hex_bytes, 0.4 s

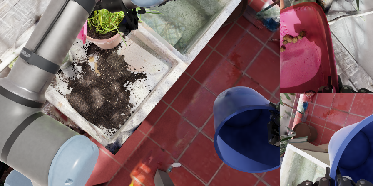R 334 527 47, 16 89 43, -31 46 -83, 12. L -192 567 347, -93 38 3, -23 -52 -82, 10. Camera 960, 0 99 16, 100 0 0

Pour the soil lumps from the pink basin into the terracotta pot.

800800800800800800FFF8787F27677C76F77F1FF2
